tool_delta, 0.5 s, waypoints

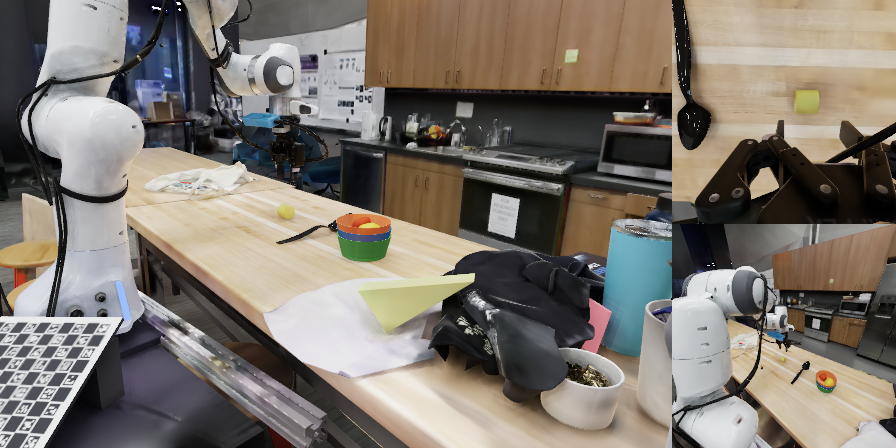R -132 226 1288, 1 100 -1, -62 2 78, 63. Camera 344, 0 27 96, 100 -1 0

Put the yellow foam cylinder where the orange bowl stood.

R504504504498501498499
